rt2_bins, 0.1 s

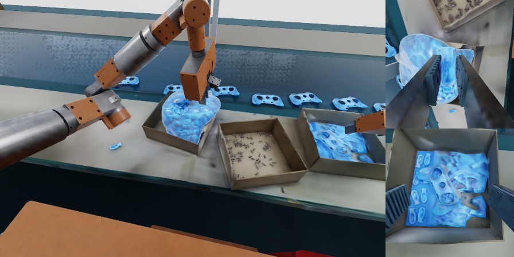R 550 -461 156, 54 1 -84, 7 -100 4, 88. L 524 69 227, 14 -11 -98, -98 13 -16, 16. Base. Head 11 49. Camera 59 14 605, 65 13 -75, 20 -98 0

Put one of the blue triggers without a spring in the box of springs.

0 128 128 128 128 128 128 0 131 127 123 129 127 131 225 128 128 128 128 128
